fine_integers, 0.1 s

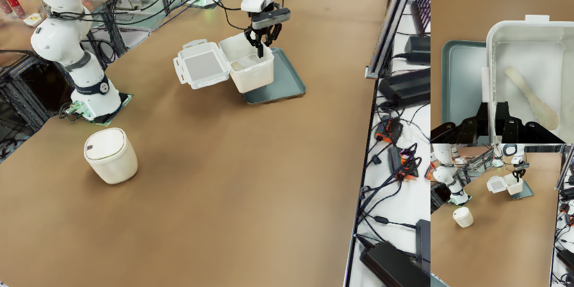R 593 307 161, 2 3 -100, -78 -63 -3, 4. Camera 879 -584 743, -35 56 -75, 90 41 -12
59267,30748,16119,-28077,13351,-143,391

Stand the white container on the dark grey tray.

61828,35202,16004,-28304,13723,27,5
